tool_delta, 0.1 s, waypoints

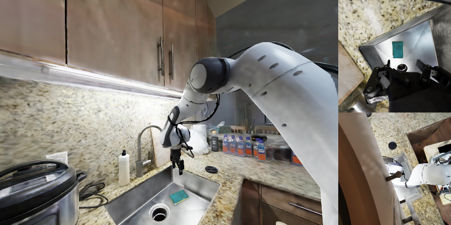R 49 397 730, 8 100 1, 44 -3 -90, 88. Camera 587, 0 -1 100, 100 2 0

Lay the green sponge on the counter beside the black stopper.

R483501525497501508499
